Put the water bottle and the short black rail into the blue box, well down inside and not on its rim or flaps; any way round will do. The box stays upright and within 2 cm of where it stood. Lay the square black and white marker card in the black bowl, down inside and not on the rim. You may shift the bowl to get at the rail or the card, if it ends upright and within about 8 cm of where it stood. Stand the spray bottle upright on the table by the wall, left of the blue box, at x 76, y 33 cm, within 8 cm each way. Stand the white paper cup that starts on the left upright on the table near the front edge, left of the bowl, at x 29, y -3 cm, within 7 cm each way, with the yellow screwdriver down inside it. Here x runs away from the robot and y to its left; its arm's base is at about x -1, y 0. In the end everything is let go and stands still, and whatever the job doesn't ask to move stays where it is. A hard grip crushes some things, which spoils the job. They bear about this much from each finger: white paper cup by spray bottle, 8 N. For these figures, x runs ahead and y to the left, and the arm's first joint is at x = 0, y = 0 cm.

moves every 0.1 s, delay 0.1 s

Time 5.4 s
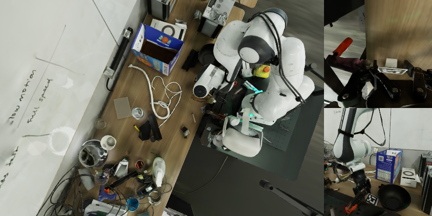C585 R581848326529589536406519529067e594681329

R499499499499501500460
hold
hold
hold
hold
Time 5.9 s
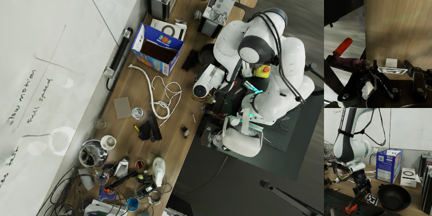C585 R581848326529589536406519529067e594681329

hold
R501499498
R501499498
hold
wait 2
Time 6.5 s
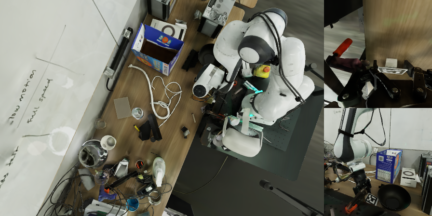C585 R581848326529589535406519530067e594681329

hold
hold
hold
R495495499
R488491498
